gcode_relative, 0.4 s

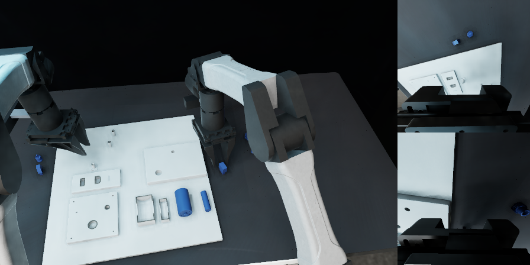R 360 -127 25, -18 -3 -98, 18 -98 0, 31. L 399 196 94, -2 -9 -100, 98 -21 0, 26. Camera -115 0 707, 64 -10 -76, -15 -99 0

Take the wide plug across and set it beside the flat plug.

T1 G91 G1 X0.0 Y-0.5 Z0.1 A0.0 B0.1 C0.0 S28.5
T2 G91 G1 X0.0 Y0.0 Z0.0 A0.0 B0.0 C0.0 S26.5
